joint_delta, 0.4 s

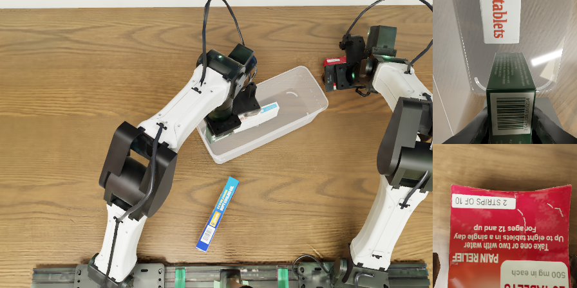R joints -9 129 91 -26 -10 -19, 522 -312 22, 45 10 -89, 18 -98 -2, 92. L joints -33 125 106 -72 1 33, 347 28 82, -4 2 -100, -90 -42 3, 26. Camera 25 34 900, 32 0 -95, -1 -100 0

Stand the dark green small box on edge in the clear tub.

R504524515517505505501 L503486449551498502497
